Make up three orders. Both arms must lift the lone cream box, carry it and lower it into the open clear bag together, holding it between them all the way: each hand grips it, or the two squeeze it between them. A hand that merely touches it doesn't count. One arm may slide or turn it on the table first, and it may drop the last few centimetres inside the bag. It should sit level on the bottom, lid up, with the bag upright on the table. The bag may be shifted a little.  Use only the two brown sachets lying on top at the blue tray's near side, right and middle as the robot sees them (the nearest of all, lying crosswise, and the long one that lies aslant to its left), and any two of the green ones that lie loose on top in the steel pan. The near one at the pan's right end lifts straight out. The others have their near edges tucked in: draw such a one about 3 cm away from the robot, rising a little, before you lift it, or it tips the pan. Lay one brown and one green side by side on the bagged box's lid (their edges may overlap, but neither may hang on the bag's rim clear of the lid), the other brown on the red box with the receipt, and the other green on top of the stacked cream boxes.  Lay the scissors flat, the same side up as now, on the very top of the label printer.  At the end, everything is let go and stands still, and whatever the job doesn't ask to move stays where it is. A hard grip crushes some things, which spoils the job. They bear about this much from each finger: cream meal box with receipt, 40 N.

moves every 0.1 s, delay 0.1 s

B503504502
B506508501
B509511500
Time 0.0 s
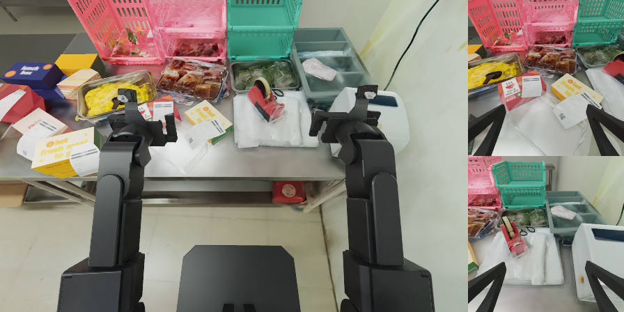C561 R564593338502534594600499498099e572607222 L446596338499538593600503500100e435607222

B512514500
L500498500 B513515500
B513516500
B513516500
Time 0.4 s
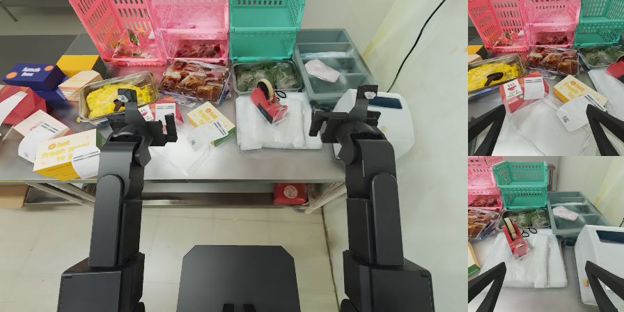C561 R564595337502534594600499499099e573609220 L445598335498538593600503501100e435609218

B513516500
B513516500
B513516500
B513516500
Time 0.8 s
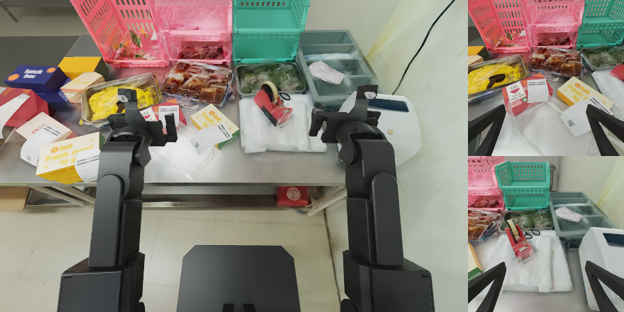C561 R565591338502534594600499498099e573605222 L446594338499538593600503500100e436604221

B513516500
B513516500
B513516501
B513516500
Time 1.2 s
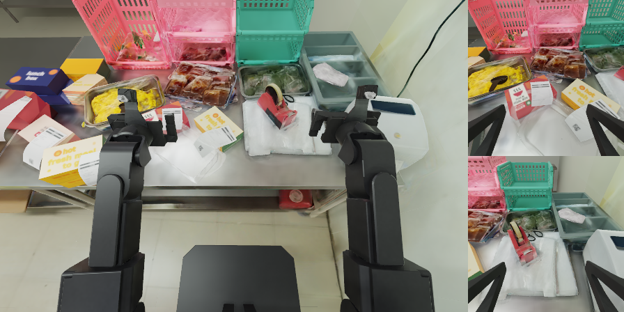C561 R563595340502534594600499498099e571608223 L444597338498538593600503501100e434608222

B513516500
B513516500
B513516500
B513516500
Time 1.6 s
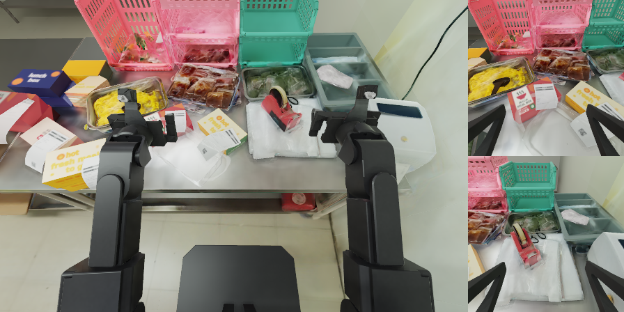C561 R563596337503534594600499497099e570610221 L444599337499538593600503500100e433609221

B513516500
B513516500
B513516500
B513516501
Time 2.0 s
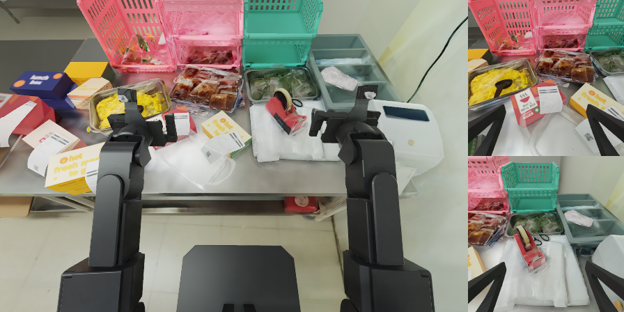C561 R567595336502534594600499498099e575609220 L448598336499538593600503500100e437608219

B513516500
B513515500
B513515500
B513515500
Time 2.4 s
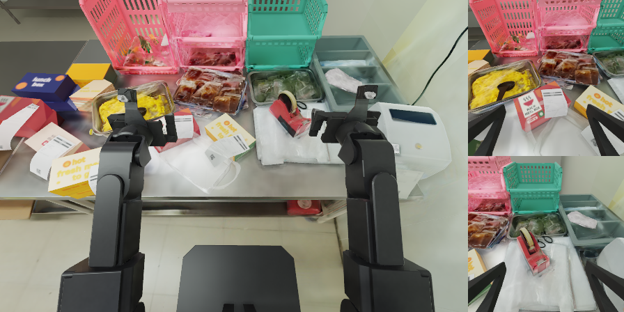C560 R565594339502534594600499498099e573608223 L446597338498538593600503501100e436608221

B513516500
B513516501
B513516500
B514516500
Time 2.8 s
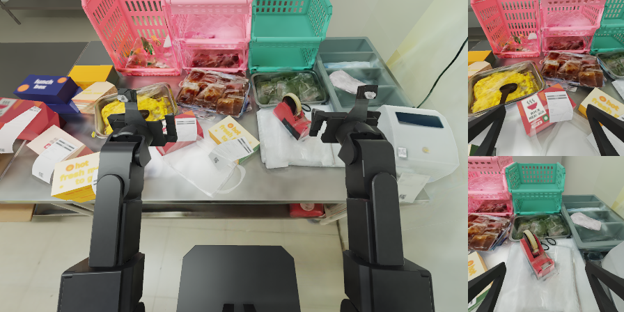C561 R564594340503534594600499497099e572608223 L445597340499537593600503500100e434608223

B513516500
B513516500
B513516500
B513516501
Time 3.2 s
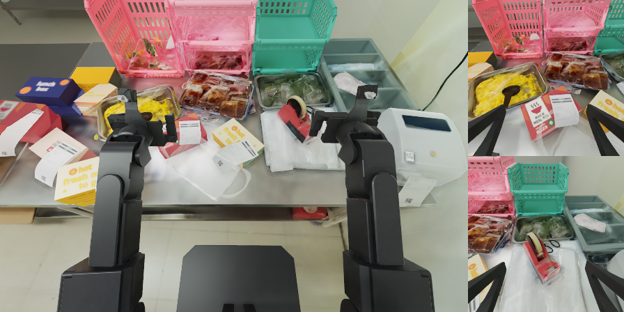C560 R562594338503534594600499497099e569608221 L443597338499537593600503500100e432608222

B513516501
B513516500
B513516500
B513516500
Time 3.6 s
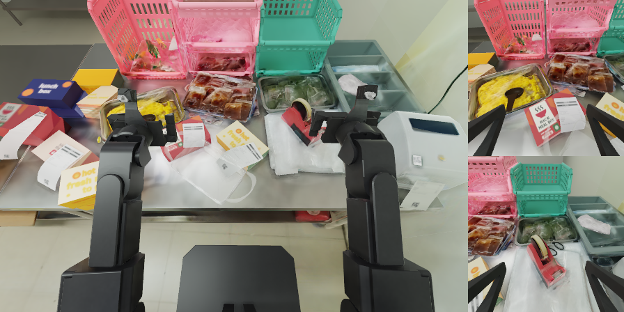C561 R565594338502534594600499498099e573608222 L446597337498537593600503501100e436608220

B513516500
B513516500
B513516500
B513516500
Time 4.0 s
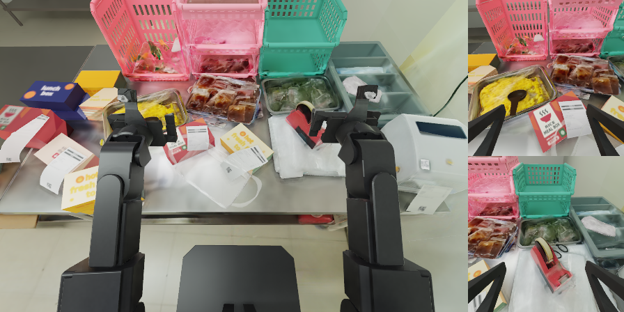C561 R561594339501534594600499499099e570608223 L442597337497537593600503501100e433607221

B513516501
B513516500
B513515500
B513515501
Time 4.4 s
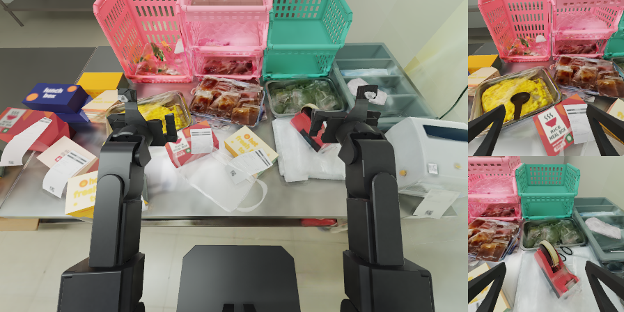C560 R564594338502534594600499498099e573608221 L445597337498537593600503500100e435608220

B513515500
B513516500
B513516500
B513516500
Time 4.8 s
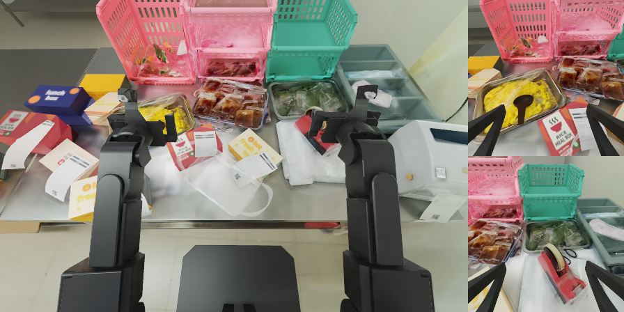C561 R562593337502534594600499499099e571607220 L443596335498537593600503501100e434606219

B513516500
B513516501
B513516501
B513516500
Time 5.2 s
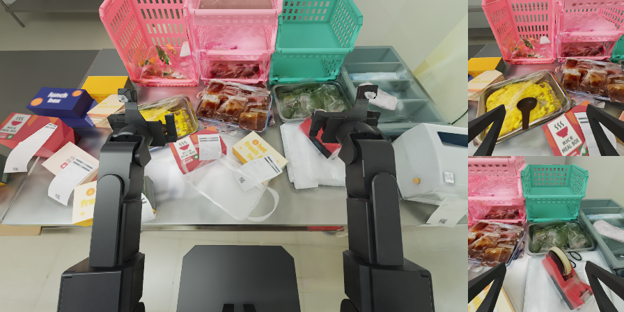C560 R563595340502534594600499498099e571609223 L444598339499537593600503500100e434608223

B513516500
B513516500
B513516500
B513516500
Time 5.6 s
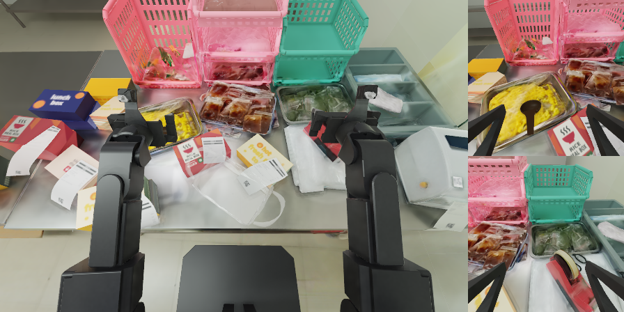C561 R565596338502534594600499498099e573610221 L446599337498537593600503500100e436609220

B513516501
B514516500
B514516500
B513516500
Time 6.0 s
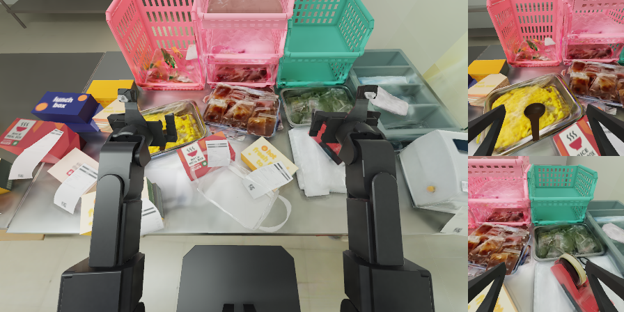C560 R564595338502535594600499498099e572608222 L445597337498537593600503500100e434608221

B513516500
B513516501
B513515501
B513515500
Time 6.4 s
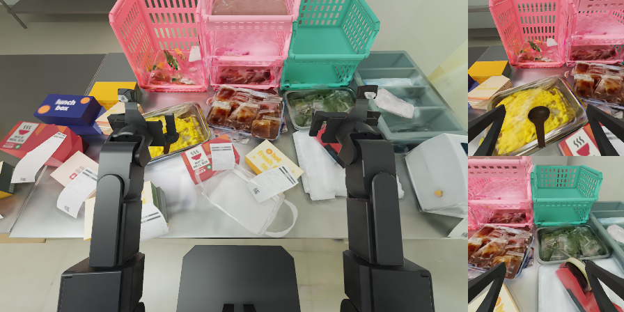C561 R564595336502535594600499498099e573609220 L445598335498537593600503501100e436608218

B513515500
B513516500
B513516500
B513516500
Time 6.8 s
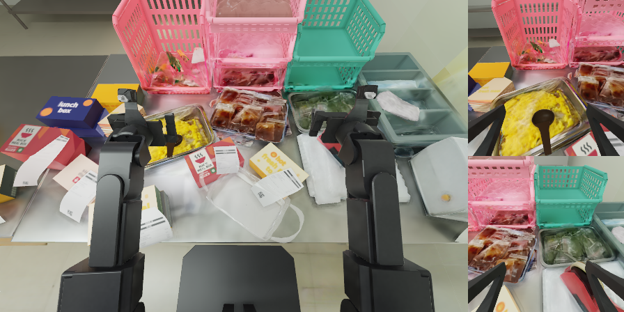C561 R566597335503535594600499497099e573611219 L447600335499537593600503500100e436611219

B513516500
B513516500
B513516500
B510512500
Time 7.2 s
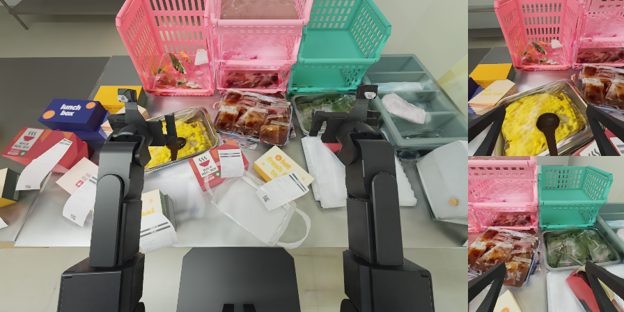C561 R567591339501535594600499499099e577605223 L448594337497537593600503502100e440604220

B507508500
B504504500
hold
hold
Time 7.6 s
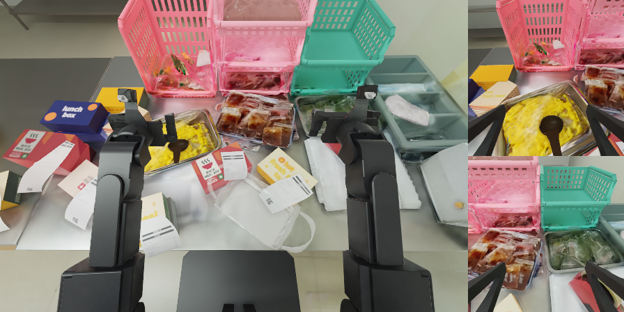C560 R563593340502535594600499498099e571607223 L444596339498537593600503501100e434607222

hold
R500502493498503502491 L511502500498504500492
R499506487495507503491 L523504500495507501492
R496508477493511505481 L541507501492513501483
R494505472493512508486 L553506503491517501488
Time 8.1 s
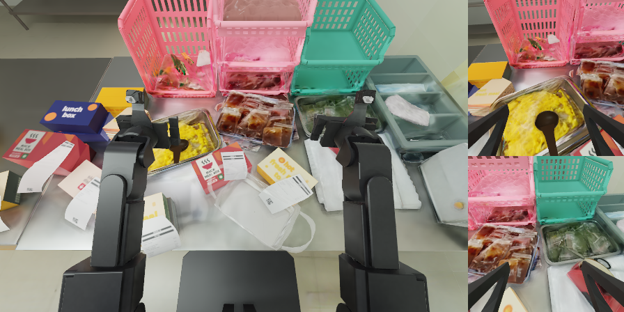C560 R564598335510543590599501488082e566608220 L452600338506545589599505491085e434607225

R493505468493513509478 L558505505491518501480
R496506468492515508486e477499483 L559509504490518502486
R495506468492515508478e483498485 L562511503489519501479
R493505470492512506485 L564510503489519500487
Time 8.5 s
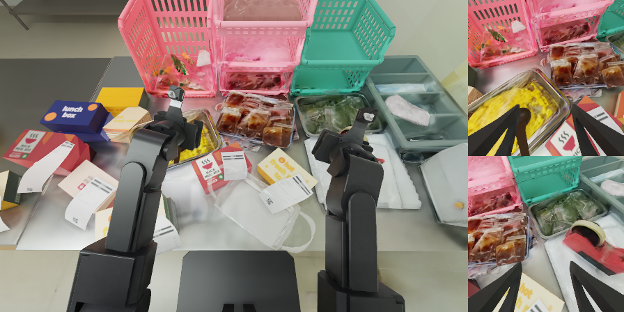C560 R563604324522556580594509468056e555608214 L471603338523557579595505468060e435607233

R493506469492513508477 L562510504489519501480
R492507469492514509486e481497489 L563510503489519501487
R495508469492515509478e491497491 L561511503489518502479
R496501484496506503486e505499496 L539507502493511500486e513495524
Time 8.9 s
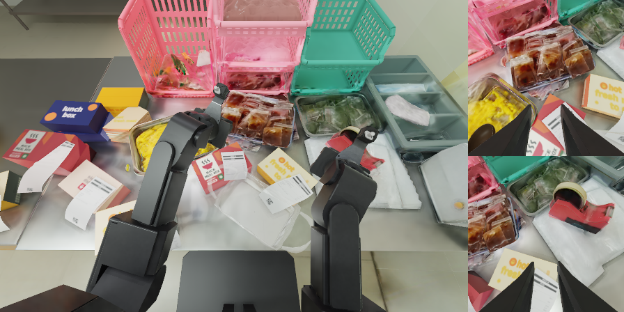C560 R562610310530570564584513447024e547607210 L495607338540569560583500444032e440606245

R497503483496507504493 L539507503493511500494
R499500488497506502493e505500499 L525506500494508501488e509495517
R496512485494507506493e506500499 L537507503493511502488
R497520485491506507500 L550512500490516502495
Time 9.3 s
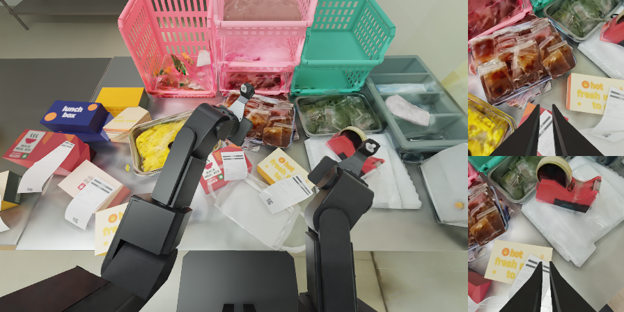C560 R560613303532577555576513437005e547607208 L508610338547575547574495433011e446604255

R498530488489505508496 L551523501487515505500
R498535492490504508500 L541532499487512508500
R496536497490501508500e519502507 L524543496487508510492
R497533500491500507500e526502511 L513547495488504511492e501487524
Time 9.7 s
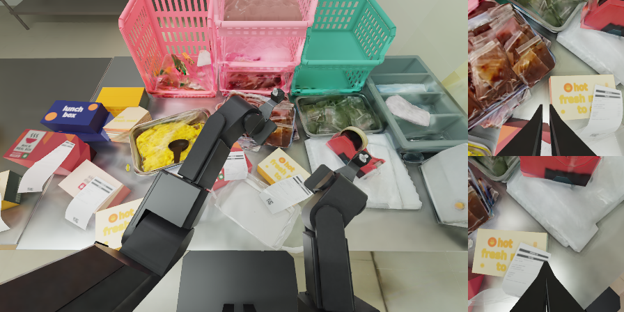C560 R559625299525587542570513430000e548607208 L524619338547584526562489422004e453600266

R502523507495497503500 L506540495491503510500e496487522
R500517506497499503500 L500532497494504510500
R499508504 L495519501496500506500
R501502503e508500506 L497507502
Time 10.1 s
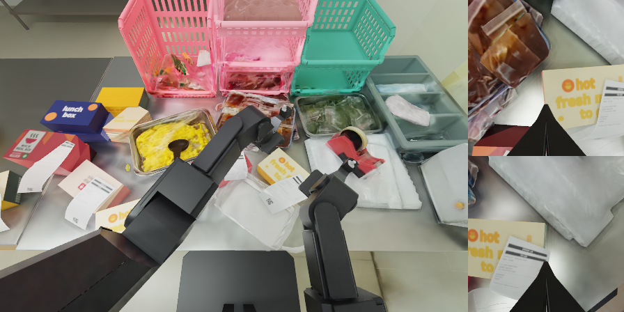C560 R558635298519592534571511430000e554608210 L527634335537592513560487421000e454596272

R501497504e508500506 L499499502
R501497505 L499498503
R500497505 L500498503
R499497504 L500498503
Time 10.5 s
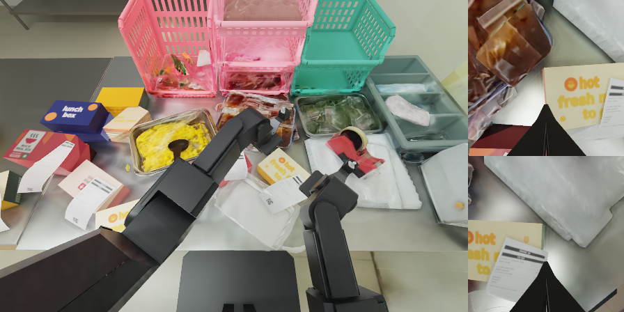C560 R559635299519592534570511430000e556608210 L527634335537592513560487421000e454596272

R499498503 L500499502
hold
hold
hold
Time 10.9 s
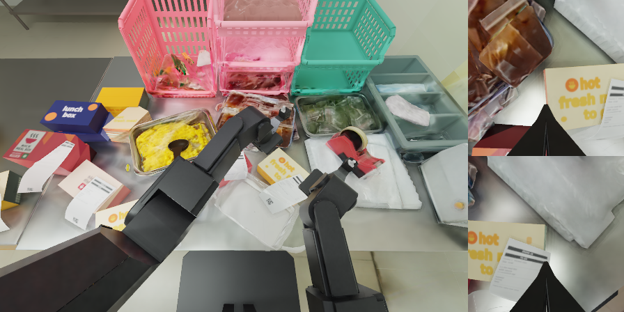C560 R558634299519592535571512430000e556608211 L527634336537592513560487421000e454596273

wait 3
R502507500 L500508501
R503515500 L500516502
R504519498 L498521500
R504519496e513499500 L498520498e494496506
R504519495e514499500 L499518498e494495507
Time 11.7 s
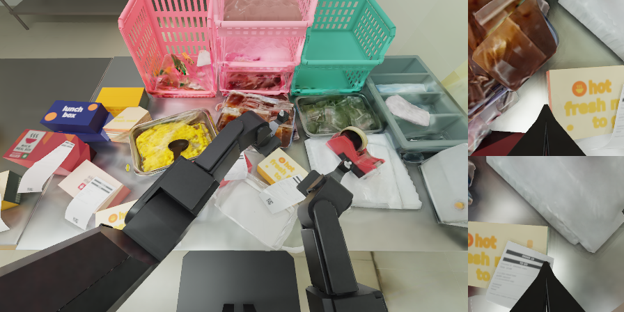C560 R558639301517592536570514430000e557608211 L528640336537592514560487421000e454595274

R504518497 L495519500
R497515499 L497516498
R493513500 L500513494
R489507505e500501510 L506507490
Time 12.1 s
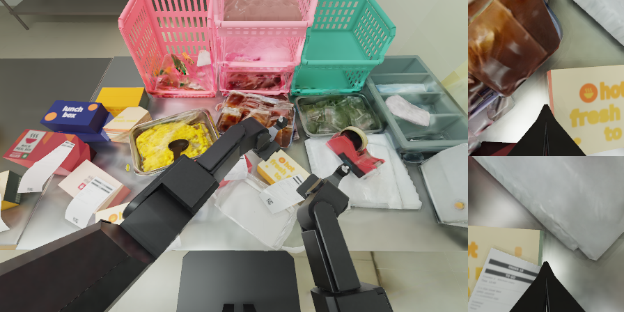C560 R560645301520591535571512430000e561608212 L528645336537592514560488421000e453594276

R486503509e501501515 L508505486
R487499513 L513503482e501503495
R490500511 L516503478e501503494
R486499513 L518503475499504498500
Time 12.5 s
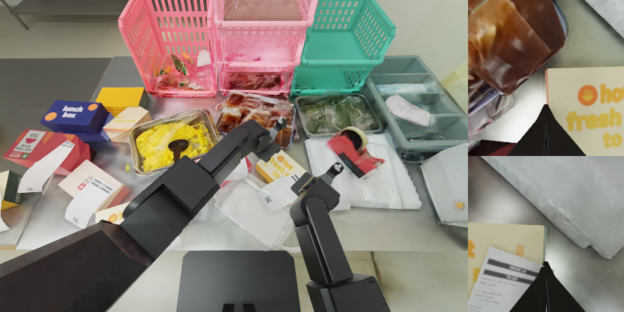C560 R557647303519592534569511429000e561608216 L528646336534593516563491423000e453594275

R482498515 L522503473498504498500
R482497514e500501517 L522502473498504497500
R482495511501498503500e503500515 L523502473497505496500
R482487511502495502500 L524493473497505495500
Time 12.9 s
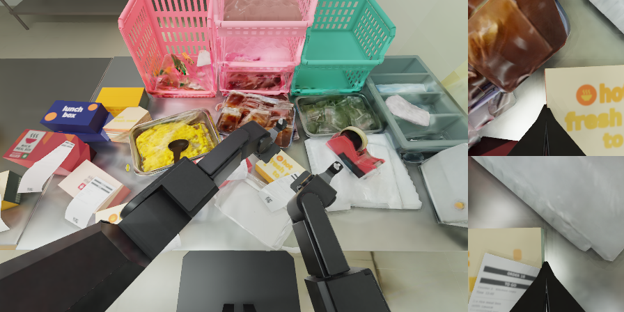C560 R557648304522592532568509427000e562608218 L527646336532593519564493424000e452594275

R483479511503497501500 L524485473497505495500e502503494
R483470511504497501500 L525474475499505493500e499503495
R484460515507497501500 L524468478501506494500
R483452518510497500500e501500515 L523461480501504492500
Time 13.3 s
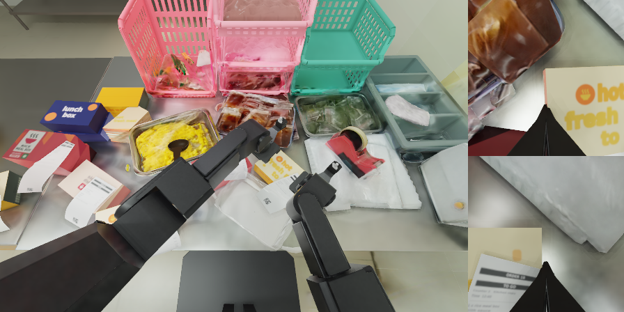C560 R556644302523593528568505427000e564608220 L526640334532593518564493424000e449594275

R481452518510496500500e497500514 L519460479501503491500
R476450517511494500500 L512461478502502489500
R472450513511495500500 L507463474502501489500e485507485
R465454507510494501500 L500470467502500490500e480509480
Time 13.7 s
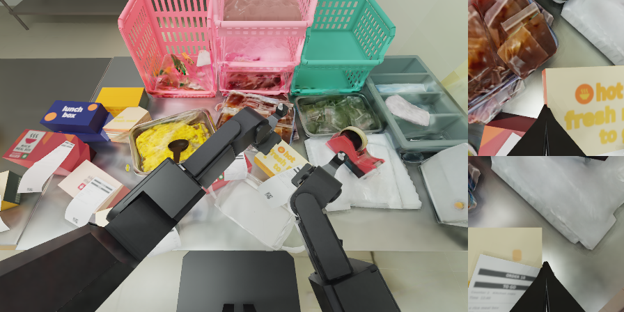C560 R555630303528589535571505430000e563608221 L523626334538590524568491427000e444595273

R460459501509493502500e457502490 L497473463503501492500
R462469490507493503500e456500476 L498484452500501493500
R460478479505495506500 L502489447499502493500
R466483478505494504500 L504494444498502494500
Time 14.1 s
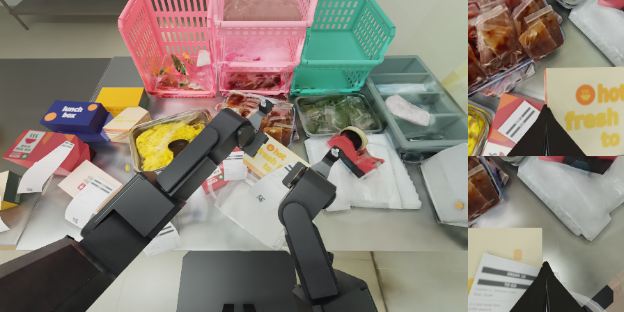C560 R546623298527587540576506435000e554608214 L512620326537588530573493432000e433597265

R464486478505492504500 L503495445499502494500e485509467
R470488488504494505500e486497486 L511495458499504494500e491505480
R470489487503495505500e484496485 L509496456498505495500
R477487495504497504500e492499496 L516494465498504494500e501506483
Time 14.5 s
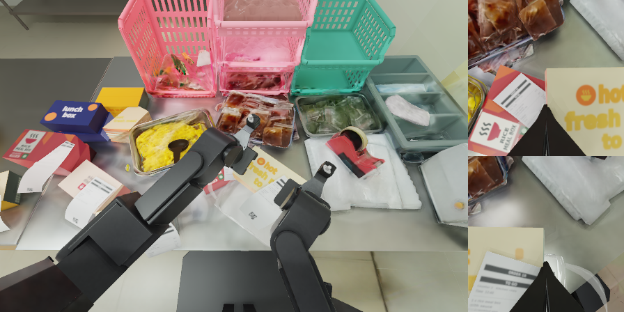C560 R540622290525586544579507439000e553607205 L505620318536587533576493435000e426599257

R471490485502495504500 L509497456497504495500
R477488495503495503500e496499498 L514497464498504495500e499505482
R482490497502497504500e501500504 L520497468498506495500e504505486
R481489495504496502500 L516497463498505495500
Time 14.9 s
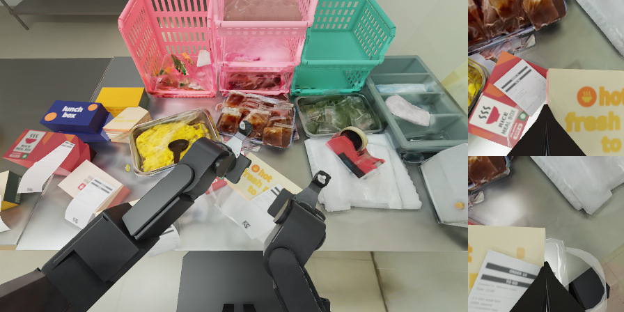C560 R536622284523588542580508441000e553606202 L501620312535587534578493437000e422599252

R481488498505495502500e498499499 L516495465498505495500e501505483
R482491498502496504500e499501504 L518498467496506495500e502504486
R480490494503496503500 L514497463497505494500
R481488497504496502500e500500503 L515496465497504494500e499504482
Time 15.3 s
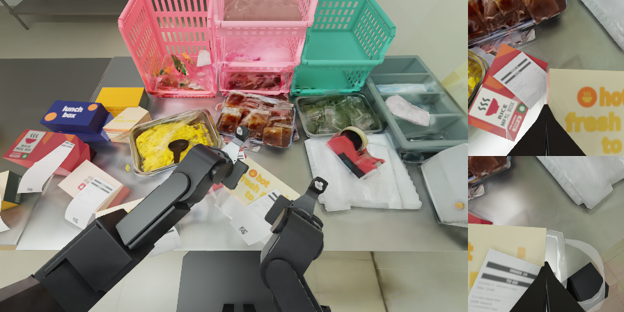C560 R534622281523587545582508443000e556606201 L499620309535587535579494439000e420599249

R478490492502496504500 L512497462497504495500
R484489501504496503500e500501506 L518496470498505495500e503504488
R482490497503496503500 L516496466497505494500
R484489499503497502500 L518497468497506495500
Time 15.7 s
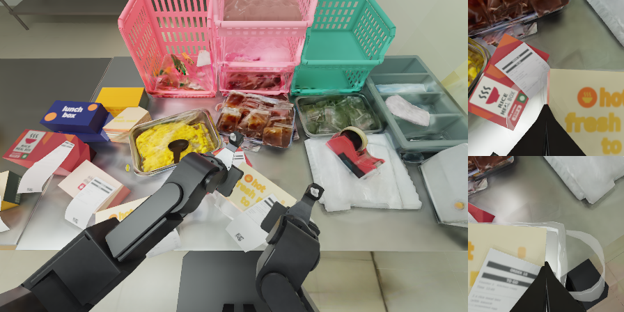C560 R531622278521587545583508445000e557606201 L496620305534587536580494441000e417599245

R485490500502498503500 L520497471497506495500
R487489504503499504500 L523496476497506494500
R487489504503499504500 L523495477497506494500
R487489504503499504500 L522496476497506495500
R487489504503498503500 L522496476497506495500
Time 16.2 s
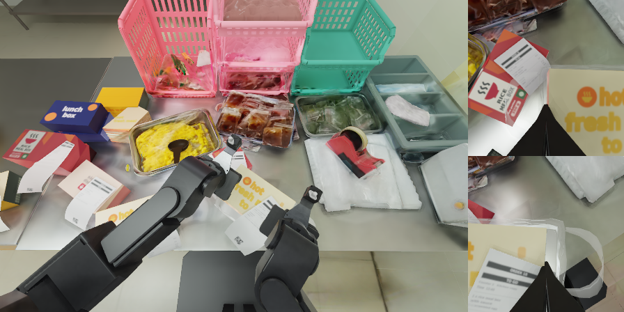C560 R531622277521587545584508446000e558605200 L495621303534587536580494441000e416599244

R487489504503498503500 L523496477497506494500
R487489504503498504500 L523496477497506494500
R492491503501497504500 L526498475495505496500
R496493502499496505500 L530500473494505497500
R498498503500497505500e494497491 L533504475495505496500
R496502505501499505500e489497490 L530508477495505495500
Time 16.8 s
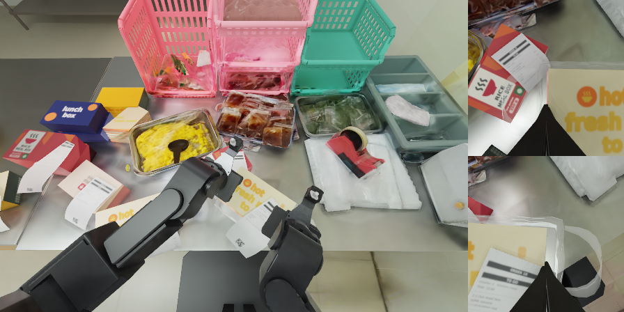C560 R532623277519588544585508448000e560605200 L496622302531589534581494441000e417599244

R490504501500501505500 L527512477495506495500e508503499
R487505503501499504500 L523514478495505496500e505502500
R486509504500498504500 L521515477495507497500
R487509504500497503500 L522513479495506497500
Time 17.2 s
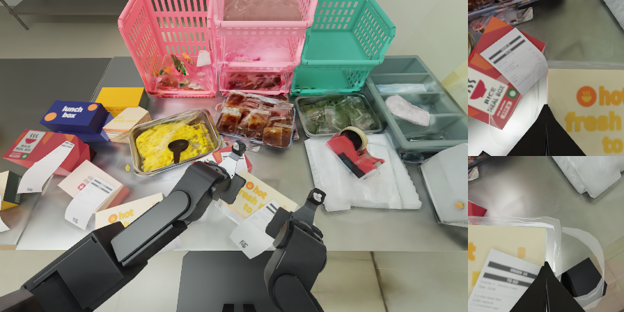C560 R533628276517589542584509446000e561604197 L497627302531589533581493442000e418599245

R486508506501497503500e495501503 L521512480496506497500
R487507506501498503500e495501504 L522512481496506496500
R487508504500498504500 L522513479495506496500
R488508505501498503500 L522513479495505496500
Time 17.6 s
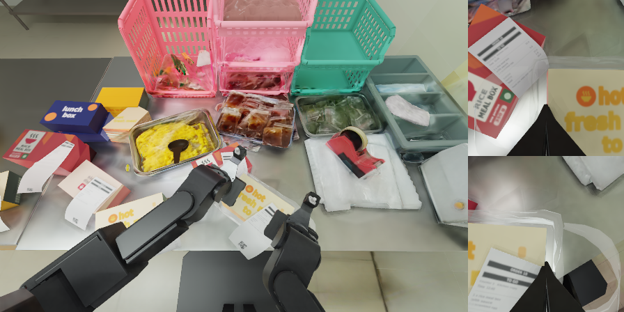C560 R533634275516590540584509447000e562604197 L497633302530590531580493441000e418599245

R489507507501498503500 L522513479496505496500
R488508506501498503500 L521514480496504496500e507503497
R489506507501498502500 L521514478495504496500e508504497
R488505506500498503500 L520512479495505497500
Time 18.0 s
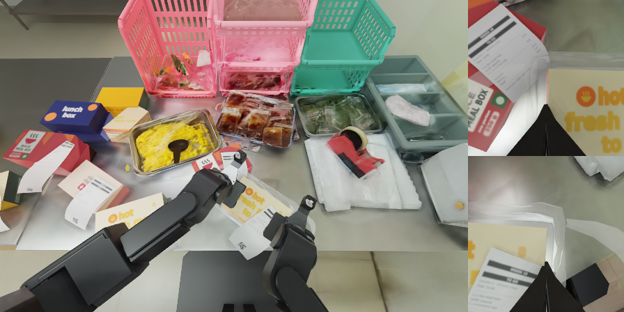C560 R533640275515591539584509447000e564604198 L498639301529591530581493441000e418599245

R492500507501499503500 L513506488497504498500
R497496507501500501500 L508502495498503499500
R501496506500501500500 L502500502499502499500
R504497505499502498500 L496501507500501500500
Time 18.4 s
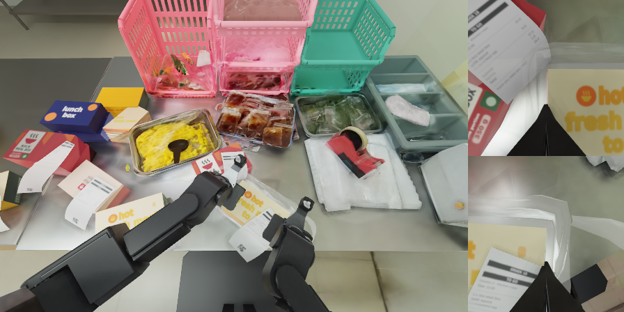C560 R533643275514592536584508447000e565604199 L497643301528592527580493440000e418599246

R504496504 L496499505
R500496504 L498497502
R499497502 L499497500
R499497502 L499498500
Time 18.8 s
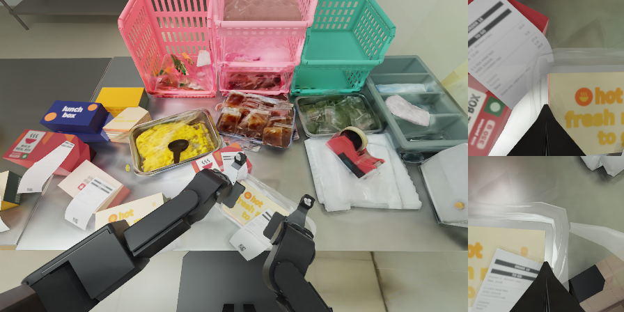C560 R534643275516592535584506447000e565605200 L497642302528592528579494440000e418599247

R499497502 L499498500
R499497502 L498498500
R500498501 L498498500
hold
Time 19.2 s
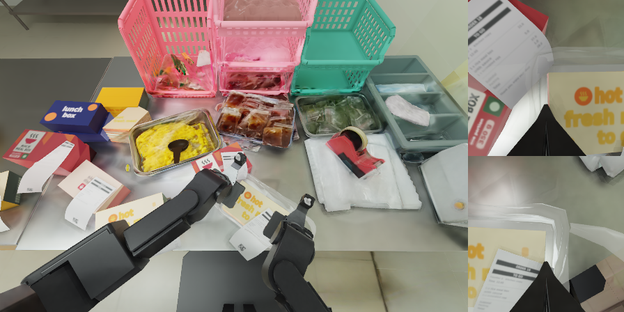C560 R534642276516592536584506446000e564605200 L497642302529592527579493440000e417599247

hold
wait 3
R500486500503500499500 L500488500501499499500
R500473500505500498500 L500475500503499498500
R499459501507500499514 L505461508506503497514
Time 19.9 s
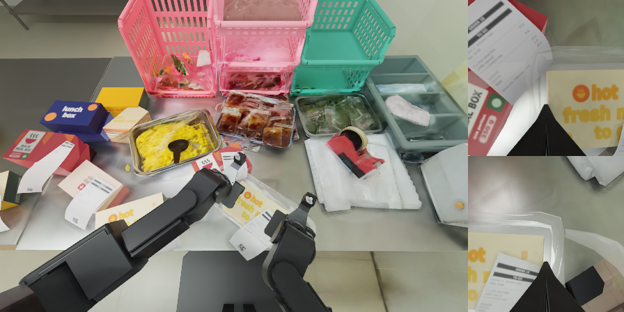C560 R535639277520590538584505445000e563605199 L497640302529592527579493440000e417598248

R499451502508498498506 L509455514508506497509
R514454518509493498512 L519466532509513500526
R530459531509488498507e529499512 L526482542508519503519
R550461545511486495521e554497524 L528496548506520506531
